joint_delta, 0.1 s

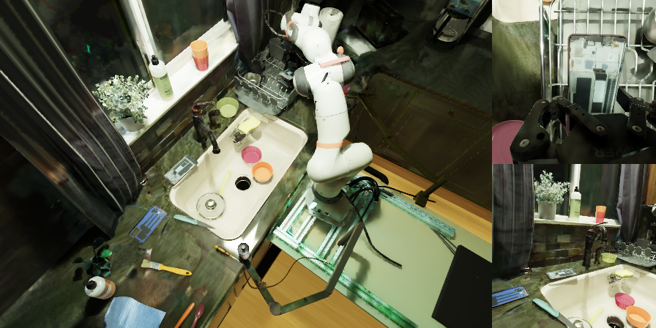R joints -30 43 -26 -71 28 95 32, -463 -497 128, 30 1 -95, -2 -100 -2, 78. Camera 652 64 1182, -41 -32 -85, -62 79 0

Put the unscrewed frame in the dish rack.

R491533507520506526481477
